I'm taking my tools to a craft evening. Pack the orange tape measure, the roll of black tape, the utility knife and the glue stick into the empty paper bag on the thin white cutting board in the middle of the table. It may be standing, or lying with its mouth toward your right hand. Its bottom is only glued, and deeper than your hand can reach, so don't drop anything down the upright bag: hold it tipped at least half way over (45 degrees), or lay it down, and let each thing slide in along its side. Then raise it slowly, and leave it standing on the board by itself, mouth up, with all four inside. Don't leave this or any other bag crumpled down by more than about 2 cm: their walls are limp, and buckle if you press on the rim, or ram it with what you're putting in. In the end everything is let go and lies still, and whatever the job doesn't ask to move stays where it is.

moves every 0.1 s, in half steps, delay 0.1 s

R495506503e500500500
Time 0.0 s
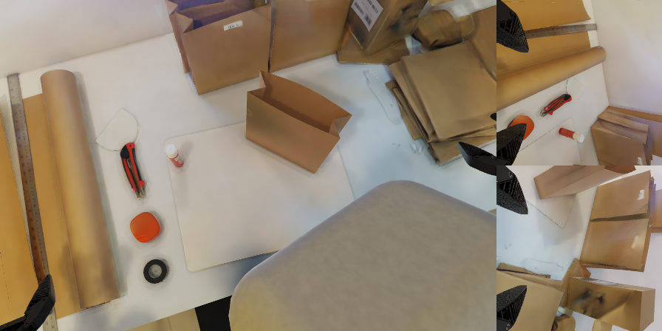C575 R611665314450559564578499563093e609646199 L399664244506557582600498493093e466646151

R484522513502494500500e501502504
R465544524503488503500e504502509
R445566532503484505500e505504512
R421582534503480505500e504504516
R402596529504478507500e504506516
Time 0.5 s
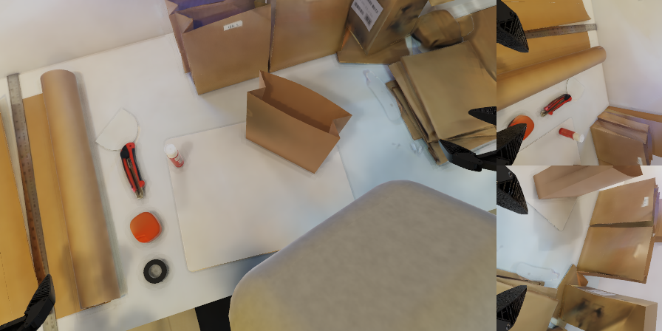C575 R603675320444556561572498569093e610646200 L399664244506557582600498493093e466646151

R387606517506478508500e504504516
R374612500504478509500e505504514
R365612481501476511500e504504516
R369604463501478513500e504504516
R376592451503480513500e503504511
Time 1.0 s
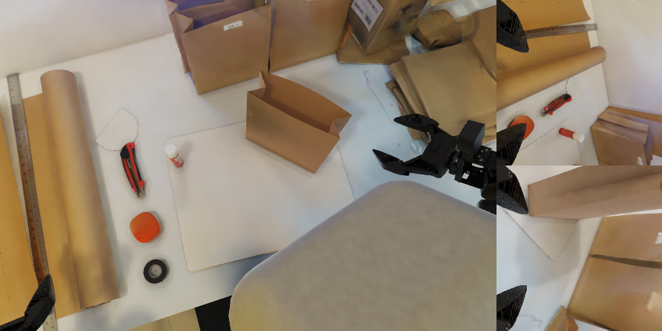C575 R574700322429548552558497581093e611647204 L399664244506557582600498493093e466646151

R393580442501484511500e502502509
R411566443500486508500e502502507
R434546451499490506500e503502505
R463528468499494504500e501500502
R483510485e500500502
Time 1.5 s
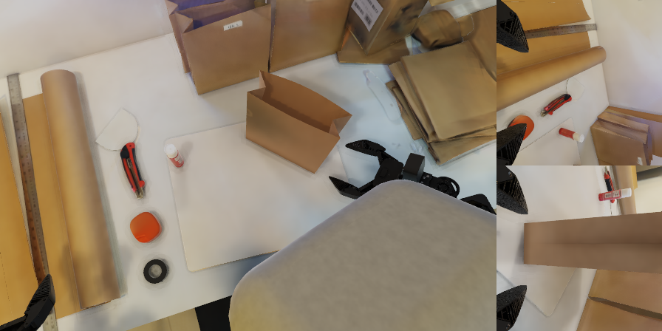C575 R552716310420541544548499588093e612648206 L399664244506557582600498493093e466646151

R497504497
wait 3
R498502501
R495504503
R491510504
R488514505e514498518
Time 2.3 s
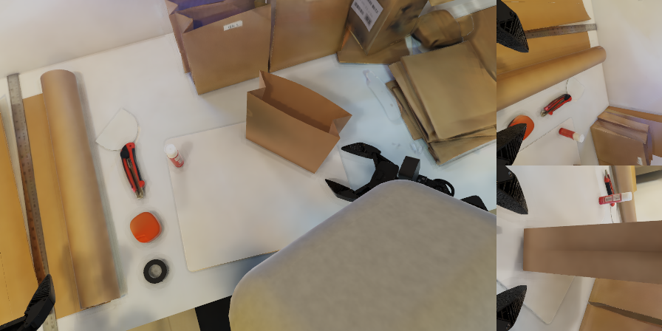C575 R550717310420541544548499588093e612648208 L399664244506557582600498493093e466646151

R486514507e517498521
R484516506
R482512508
R481510510500502500500
R479506509
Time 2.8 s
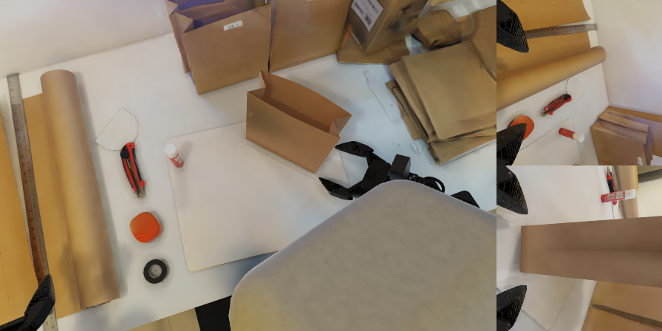C575 R547720312420541544548499588093e613649211 L399664244506557582600498493093e466646151

R477506509e508502516
R479504511e511500521
R480504507
R487502503
R490502506
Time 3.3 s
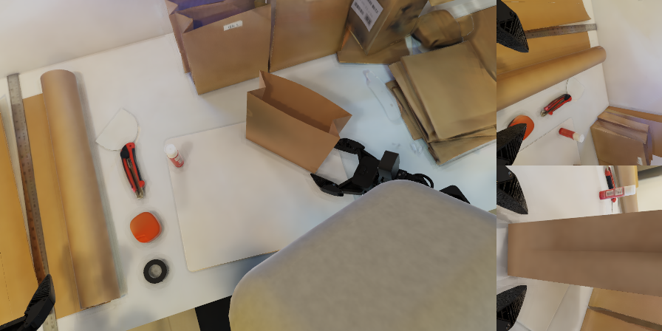C575 R542721314420541545549499587093e613650214 L399664244506557582600498493093e466646151

R486504507
R486502507
R486502505e505500514
R488504505e507500514
R488504505
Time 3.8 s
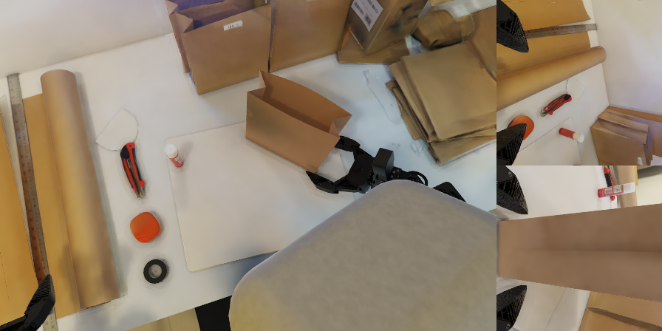C575 R539721316420541545549499587093e612651216 L399664244506557582600498493093e466646151

R491504504
R491502504
R491502504
R491502504
R491502504
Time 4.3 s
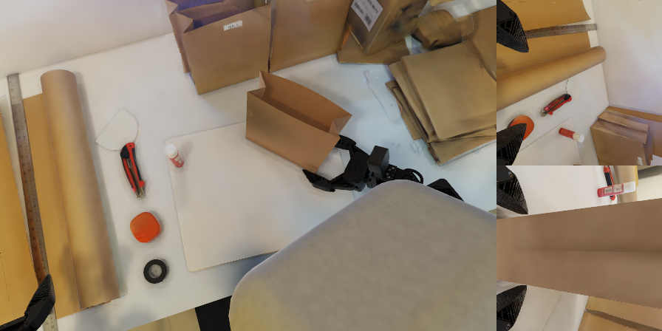C575 R537722317420541544548499587093e612651218 L399664244506557582600498493093e466646151

R491504502
R495502503
R495502503e506498510
R493502502e508498510
R491504502
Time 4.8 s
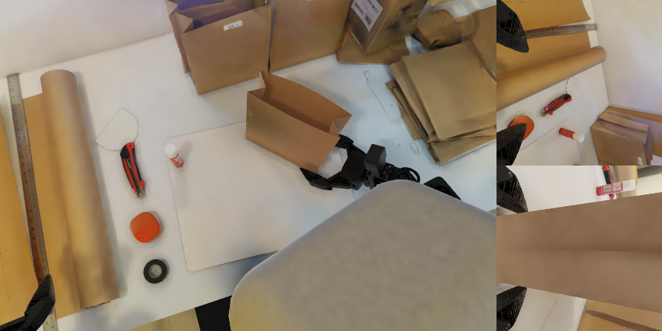C575 R535722318420541545549499587093e612651219 L399664244506557582600498493093e466646151

R491504502
R493502502
R496502501
R495502503
R493502502
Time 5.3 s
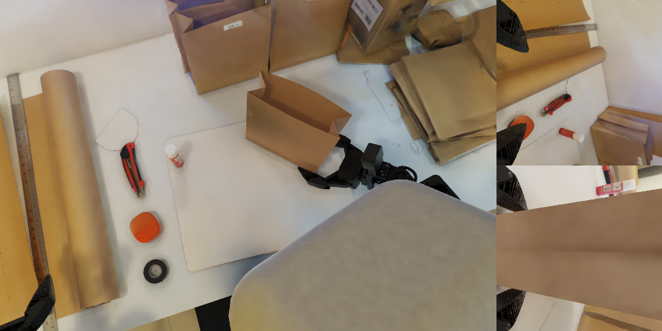C575 R534722319420541544548499587093e612652220 L399664244506557582600498493093e466646151

R494502500500500500460
R496502499500500500460
R498502500500500500460
R498500500500500500460
R500500500500500500460
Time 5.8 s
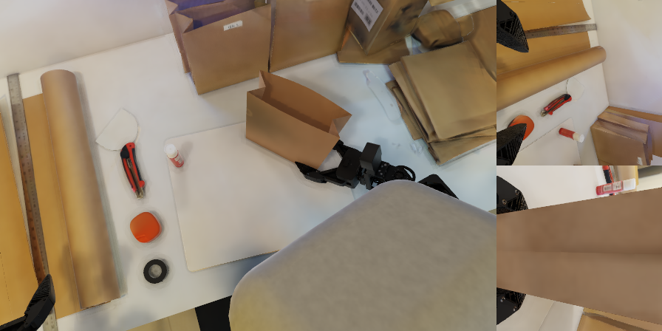C575 R533722319420541544548499587069e612652221 L399664244506557582600498493093e466646151

R500500500500500500460
R500500500500500500460
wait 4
R500496500
R500494500
R500486498503504497490
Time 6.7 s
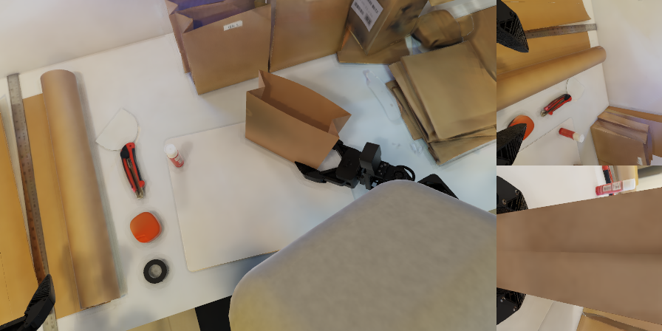C575 R533722319420541544548499588069e612652219 L399664244506557582600498493093e466646151

R503482497508506494490
R500480492516512487490
R500484490521518483490
R496484483523518483490
R495488480523518481490e501486455
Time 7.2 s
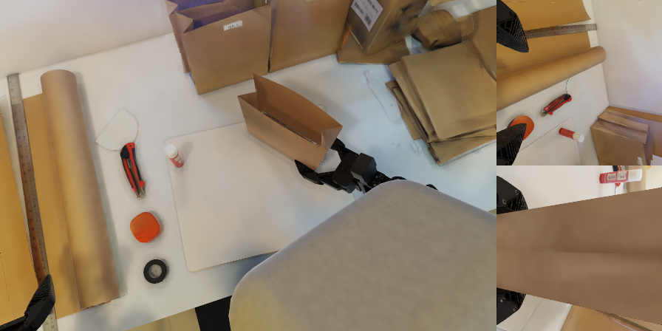C575 R534718319431542558557482580069e612650212 L399664244506557582600498493093e466646151

R495490480521520481490e501486463
R491492477521518481490
R491494479523518481490
R490496481523520481490
R492496484523520481490e486502488
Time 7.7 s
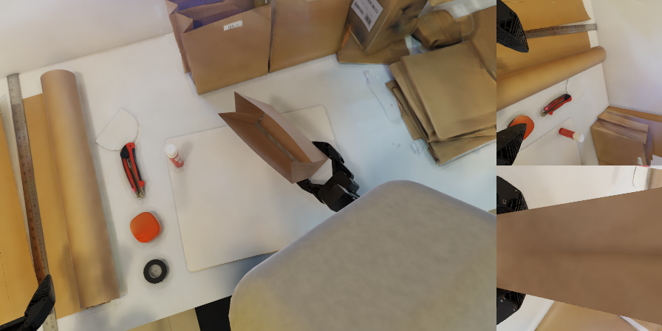C575 R533715316454537581564451559069e608648202 L399664244506557582600498493093e466646151

R492496484523520481490e490504500
R489494485524516479490
R485492486523518481490
R488492489523520481490
R490492489523520481490e472518520
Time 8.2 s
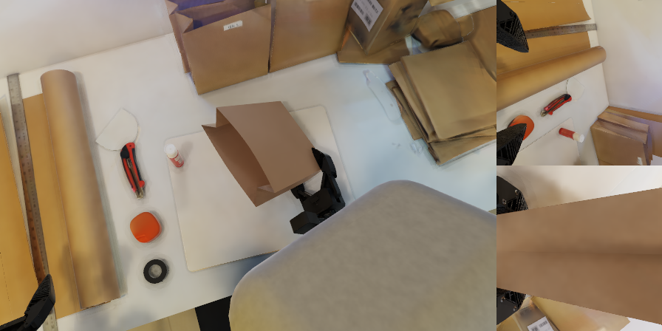C575 R533713313474525593562430536069e601650200 L399664244506557582600498493093e466646151

R492490492520516484490e485518529
R485484494518510486490
R489482495514510487490
R493480496511510490490e491510520
R496484499507506496490e509510529
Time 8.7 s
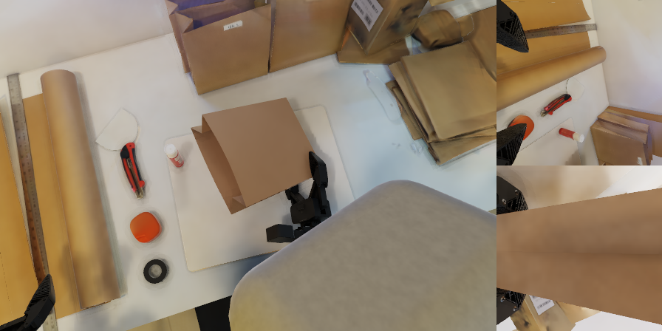C575 R532709312490511599555418515069e594653202 L399664244506557582600498493093e466646151

R492488500507500498490
R496492501
hold
hold
hold
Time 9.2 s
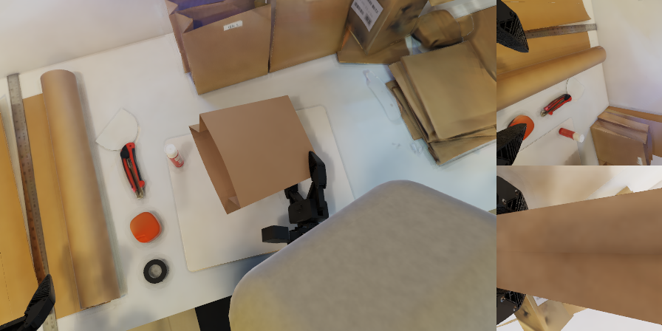C575 R532707312492508599554416511069e595654206 L399664244506557582600498493093e465646152

L502506507500504500500e495502503
L508522525500512502500e485504509
L518546550497524503500e471510517
L534572570495534503500e458512527
L554592581495544505500e451512533
L573610580490552506500e448512536
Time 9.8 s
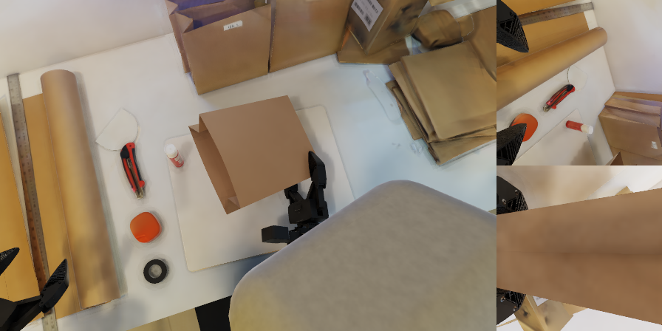C575 R532707312492508599554416511069e595654206 L403675255519559578597502475093e460648155

L589622565486558507500e445510540
L598624547484560506500e447506540
L595620524482556508500e452504535
L583606504484550508500e460500529
L566582492486540505500e469500523
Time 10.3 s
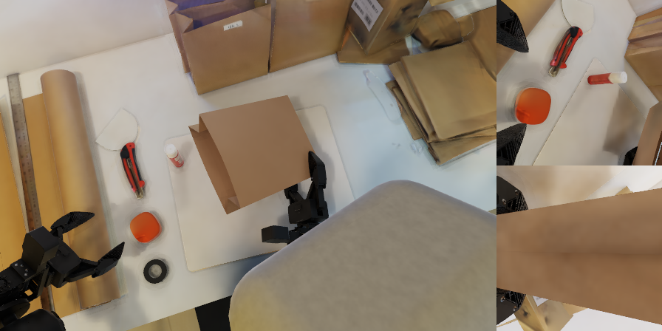C575 R532707312492508599554416511069e595654206 L424704267547571553573503432093e448649164

L540552487489526503500e482500516
L516522494496512501500e490500506
L504504501
hold
hold
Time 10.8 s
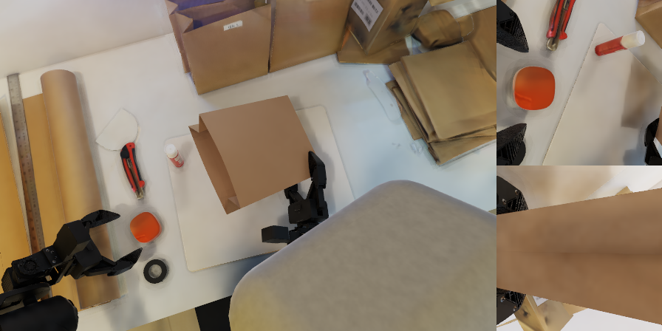C575 R532707312492508599554416511069e595654206 L432713265553574542562500421093e444649167

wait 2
L502502500
L502506500
L505510503
L507514506
L509518506500502500500
L509520504
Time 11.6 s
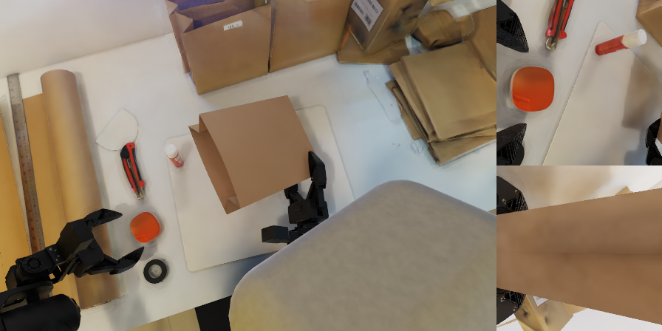C575 R532707312492508599554416511069e595654206 L432715266553574541562500421093e444650167

L509520504500504500500
L511520505
L511520507
L509518506500502500500
L507512504
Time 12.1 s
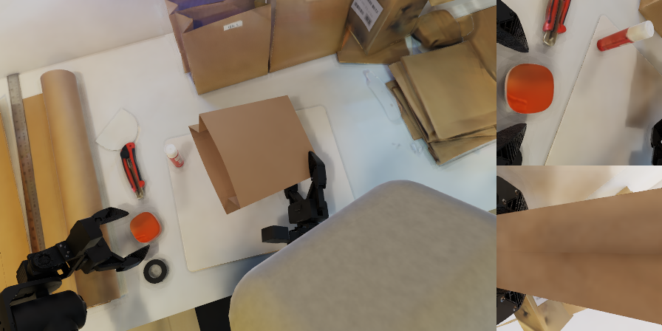C575 R532707312492508599554416511069e595654206 L435720267554574540560500420093e444650169

L506512501
L505512503500502502500
L507512504
L505508503
L504508501
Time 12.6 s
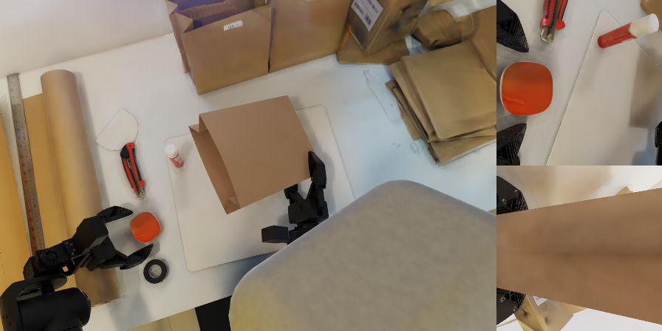C575 R532707312492508599554416511069e595654206 L436722268554574540559501419093e444651171

L504504501500500500460
L502502500500500500460
L502502500500500500460
L502500500500500500460
L502500500500500500460
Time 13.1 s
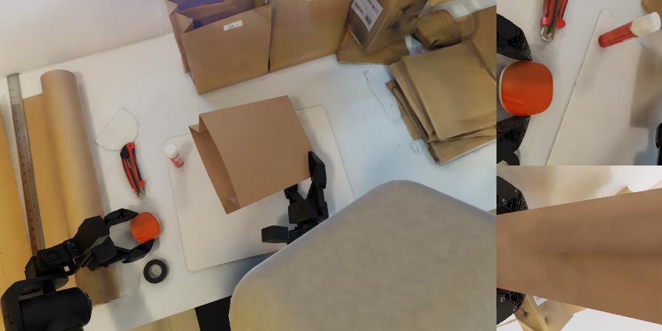C575 R532707312492508599554416511069e595654206 L436723268554574539559501419070e444651171

L502502500500500500460
L500500500500500500460
L500498500
L500494500
L500488500
L500480500
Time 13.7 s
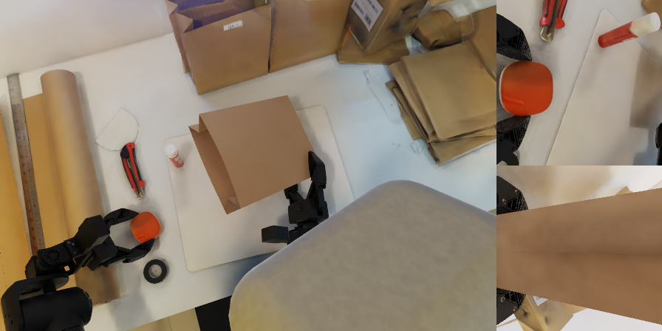C575 R532707312492508599554416511069e595654206 L436722268554575539559501419070e444651171

L498476500
L498476500
L500482500
L500486502
L498492501
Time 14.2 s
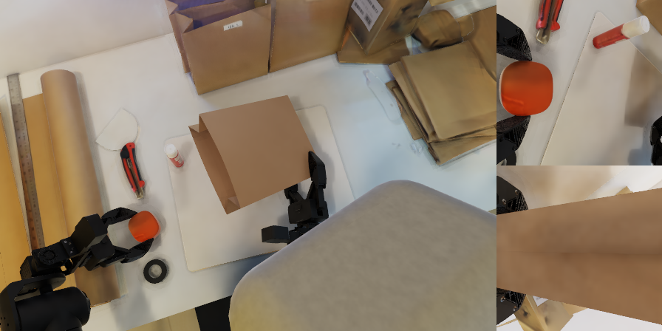C575 R532707312492508599554416511069e595654206 L436718268554575539558501419070e444651170

L498494500
L498496500
L498496500
L498496500
L498496500
hold
L502494507e495500505
L507484520500504502490e489500512
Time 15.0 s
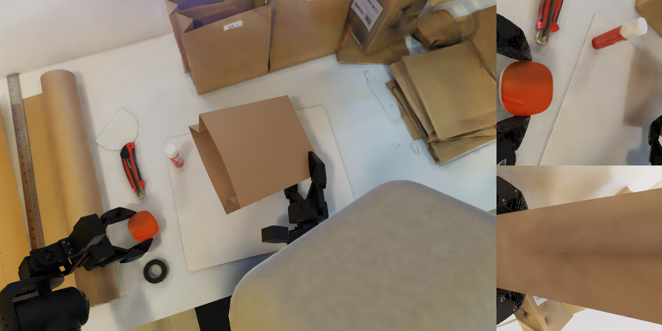C575 R532707312492508599554416511069e595654206 L436717268554574539559500419070e444651170

L517470541499508504490e480500524
L526452562500512508490e470500536
L534436572501514511490e465496543
L543424575503516513490e459494548
L550416572502516517490e454488552
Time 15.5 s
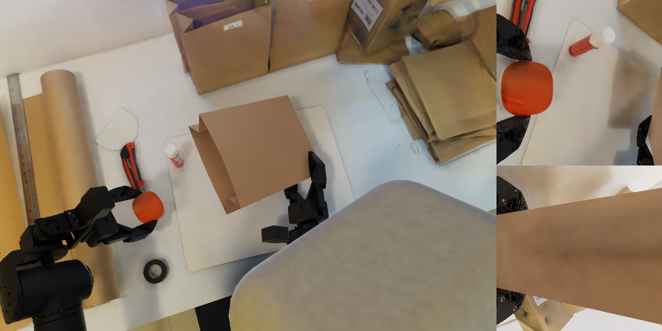C575 R532707312492508599554416511069e595654206 L443705282552578534552503415070e437650178

L557410562502514517490e451484556
L562406550504514517490e449478555
L562410534504512517490e449472555
L559414519502510517490e450468553
L555420501502508517490e453466550
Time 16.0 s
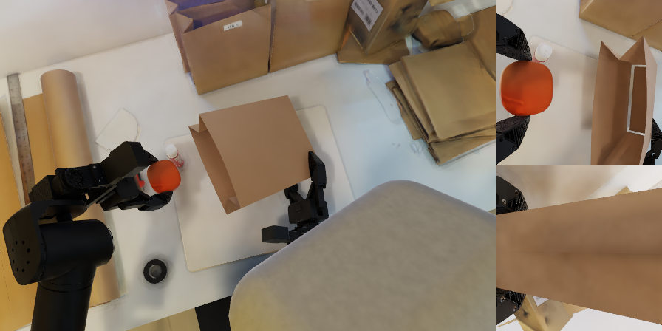C575 R532707312492508599554416511069e595654206 L455685292544584531544509411070e426645190

L550430490502504515490e456464543
L543442478501504513490e460462537
L533452473501504511490e464464530
L526460471502500509490e469466523
L519470472e475472518
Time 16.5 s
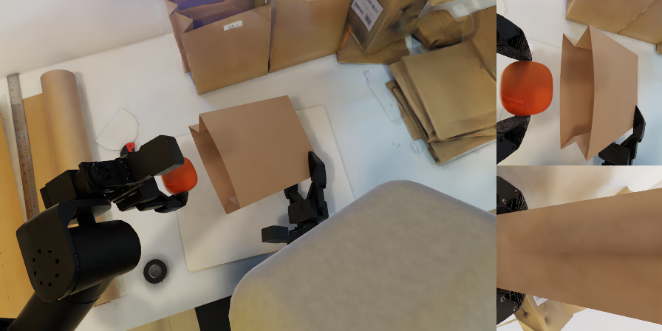C575 R532707312492508599554416511069e595654206 L466670288536588530542514410070e416637199

L514480477499500504490e483478512
L505488487e489486510
L501494496e495494505
hold
hold
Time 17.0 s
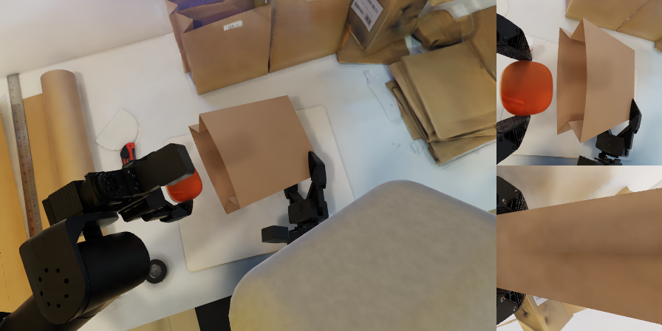C575 R532707312492508599554416511069e595654206 L468667284534589530542514410070e413633202

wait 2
L501502504
L503502505
L508506508
L514510512
L517512513
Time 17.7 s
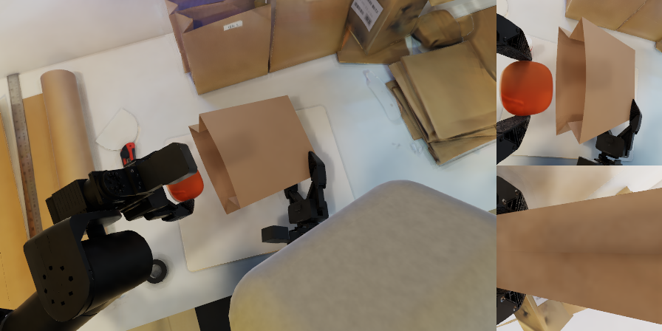C575 R532707312492508599554416511069e595654206 L469667284534589530541514410070e413633203

L519512515
L519510515
L519510515
L517512515
L517512513
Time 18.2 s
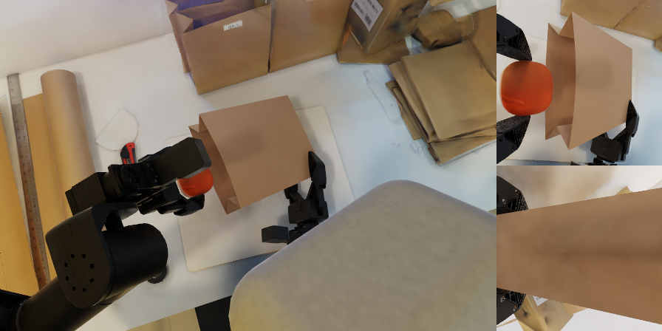C575 R532707312492508599554416511069e595654206 L474670287534589530541514410070e416635207

L517512513
L519512515
L519512515
L519512513
L519512513
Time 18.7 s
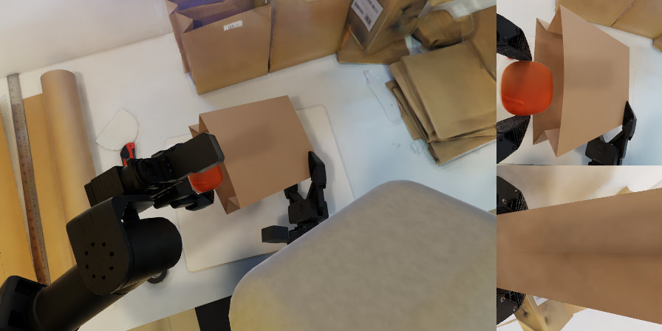C575 R532707312492508599554416511069e595654206 L478673290534589530541514410070e419637211

L517512513
L517512513
L517512513
L519512513
L519512513
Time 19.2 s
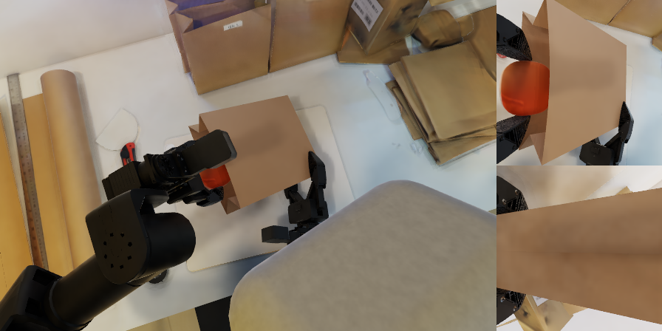C575 R532707312492508599554416511069e595654206 L483677293534589530541514410070e422639214

L517512513
L517512513
L512508509
L509506506
L503504505500500500514e513512497
